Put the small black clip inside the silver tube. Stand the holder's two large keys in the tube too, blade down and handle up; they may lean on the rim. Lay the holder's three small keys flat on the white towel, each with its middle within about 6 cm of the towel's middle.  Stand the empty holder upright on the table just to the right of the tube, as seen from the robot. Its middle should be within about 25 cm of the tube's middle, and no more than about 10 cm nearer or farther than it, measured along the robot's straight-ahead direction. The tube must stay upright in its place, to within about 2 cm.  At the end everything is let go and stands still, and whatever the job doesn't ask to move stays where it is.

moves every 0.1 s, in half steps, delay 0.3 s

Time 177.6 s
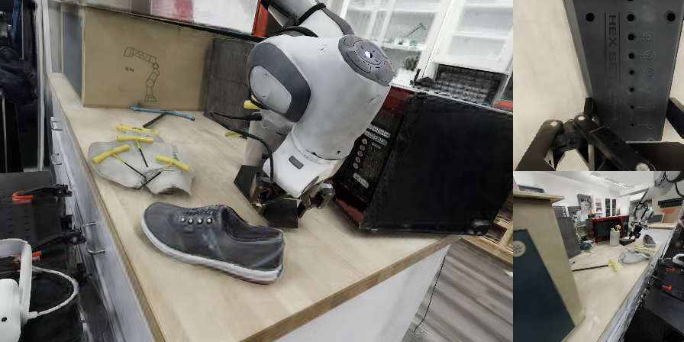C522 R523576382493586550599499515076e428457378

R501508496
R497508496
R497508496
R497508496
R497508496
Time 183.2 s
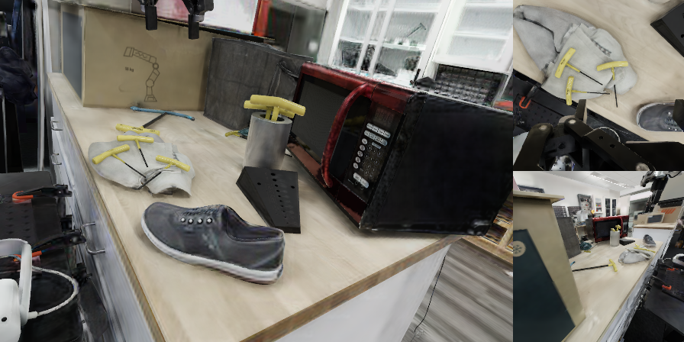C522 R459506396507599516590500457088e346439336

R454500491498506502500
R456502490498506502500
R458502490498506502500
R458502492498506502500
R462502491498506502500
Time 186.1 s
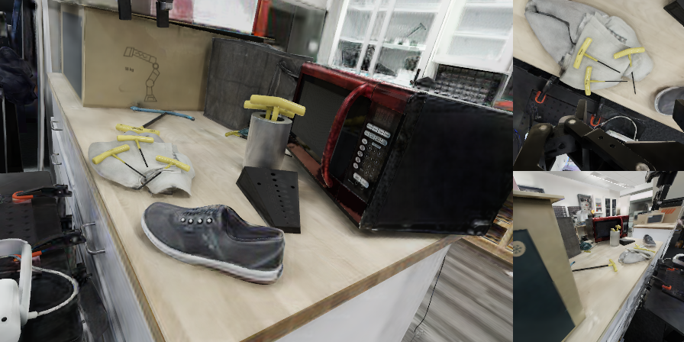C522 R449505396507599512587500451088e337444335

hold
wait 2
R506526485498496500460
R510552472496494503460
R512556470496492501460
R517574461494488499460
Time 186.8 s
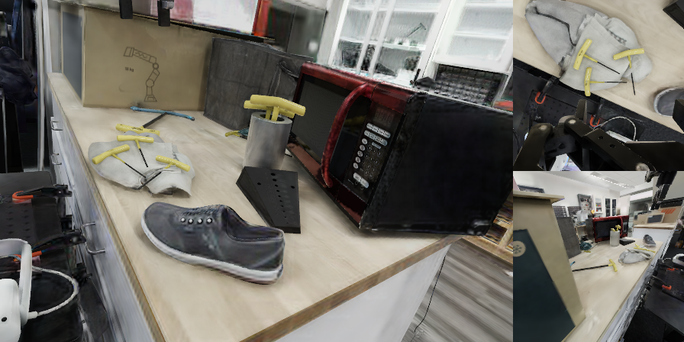C522 R449504397507599512588500452087e337443335

R520582455492486499460
R521592448492484497460
R516576457493486497469
R516578455493486497479
R517580451492486497488
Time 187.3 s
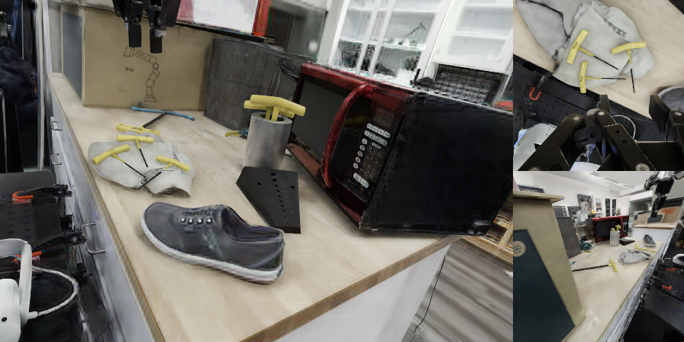C522 R451516391503599511589502454037e340442335

R520588444492484497500
R517574451492486497500
R515578451492486497500e512486529
R515582453492484497500
R515590451490484498500
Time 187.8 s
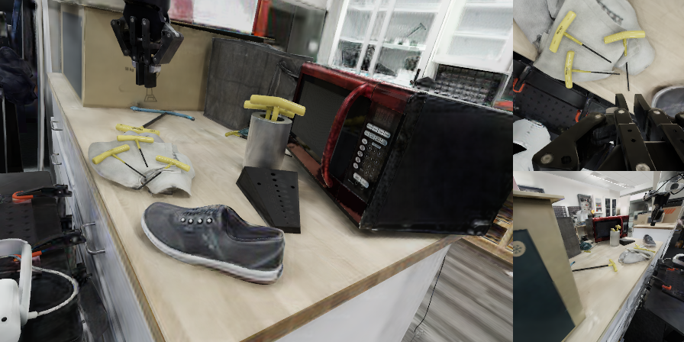C522 R454528386501600508591502458015e343440336

R512578456492484499500
R507574467492486499500
R506564473494486499500
R505558477493488497500
R503550477493488497500
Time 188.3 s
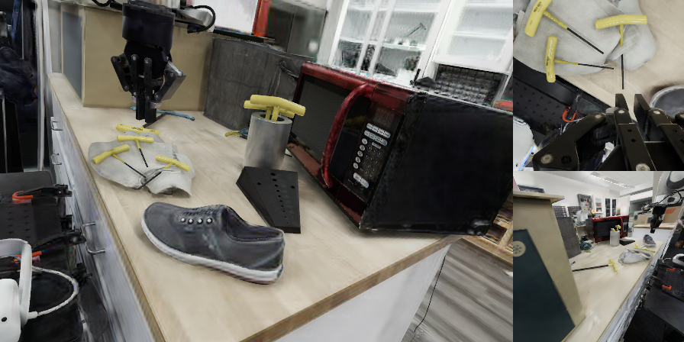C522 R456541381500600505593502463015e348437340

R501544480495488497500
R501536480495488497500
R499532480495490497500
R499528482495490497500
R499528482497490496500
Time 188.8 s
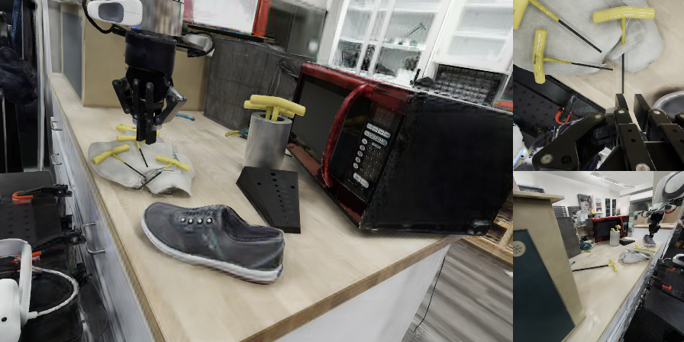C522 R457550380499600503594502466015e354435343

R499528482497490496500
R499524482497490496500
R497518482497490496500
R498512484497492496500
R498508484497492496500
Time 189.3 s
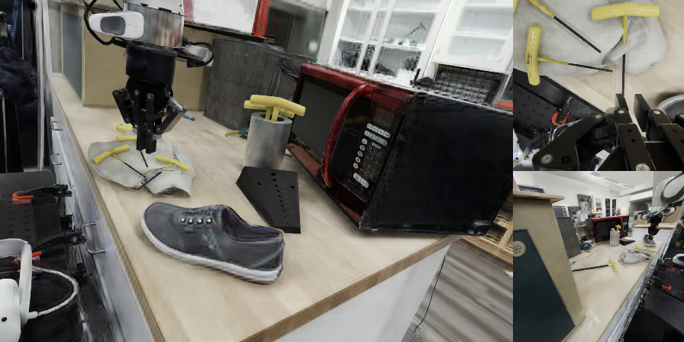C522 R457554379498600502594502467015e357434344

R498506484497492496500
R498506484497492496500
R496506486499494496500
R497504490
R497500494
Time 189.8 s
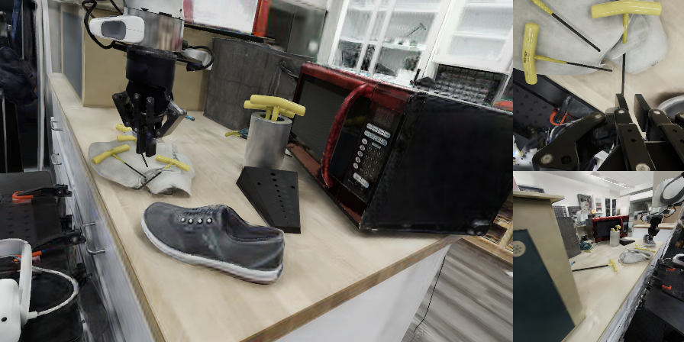C522 R457555379499600501595502469015e358434345

R498496498
R498494500
R498494502
R498496502
hold
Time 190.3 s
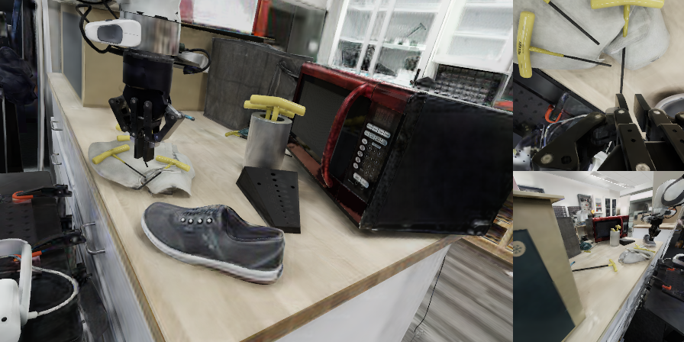C522 R457556377500600500596500471015e357434345

hold
hold
hold
R500526498
R502546498498498502500
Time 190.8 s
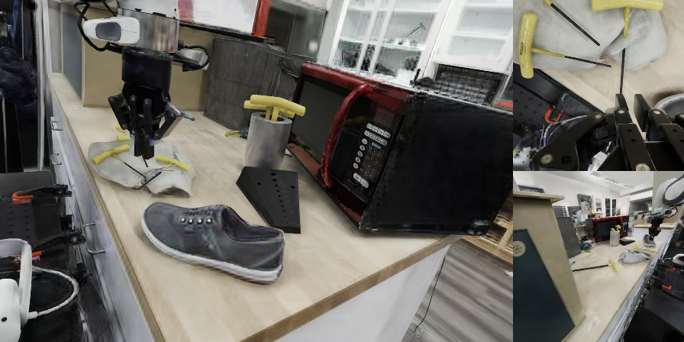C522 R457555377501600501596500471015e356434344

R504556497
R506560497
R509558495
R511550494
R511540494
R512534496
R510530497
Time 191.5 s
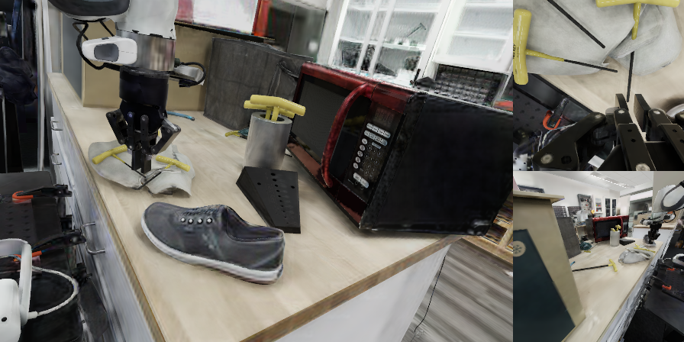C522 R456563377500600500596500472015e361433347

R510528497
R508528497
R508528499
R508524499
R506520499
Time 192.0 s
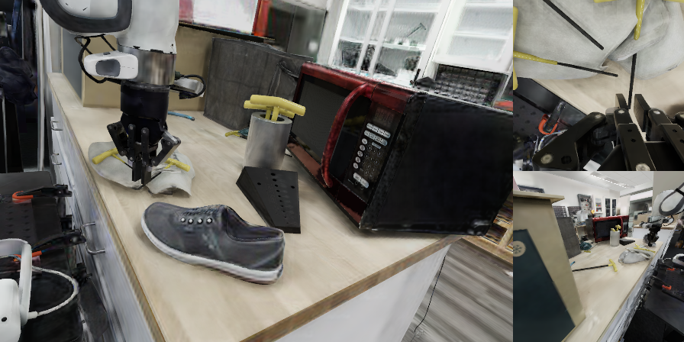C522 R457568377500600500596500472015e365432349

R506514499
R506512499
R506510501
R506508501
R506508501
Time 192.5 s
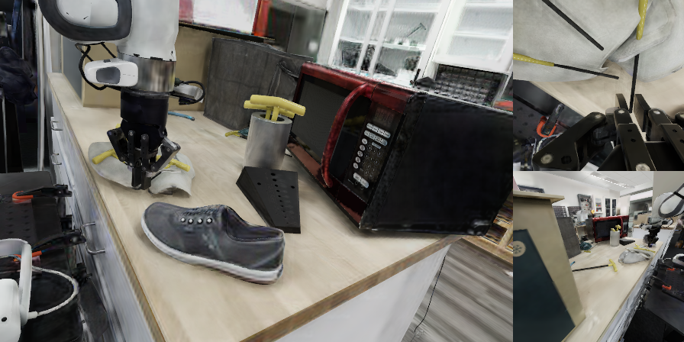C522 R457570377500600500596500472015e368432350

R505506503
R505502503
R505500503
R505496503
R504496501
